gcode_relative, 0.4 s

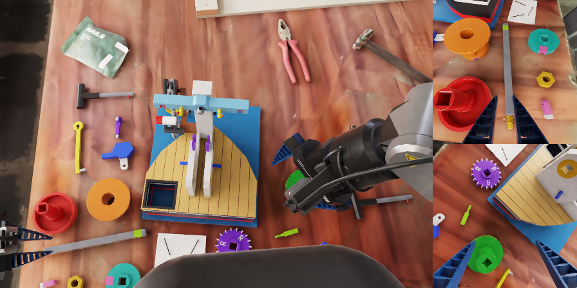R 302 -166 124, 4 40 -92, 79 55 28, 94. L 228 334 43, 7 -71 -71, -100 -9 -2, 23. Camera 134 -7 775, 37 -3 -93, -7 -100 0

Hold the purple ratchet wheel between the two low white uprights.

T1 G91 G1 X-47.6 Y47.4 Z-23.1 A-7.6 B-1.7 C32.2 S93.2
T2 G91 G1 X0.9 Y-0.1 Z1.4 A-0.2 B-0.3 C0.3 S21.7
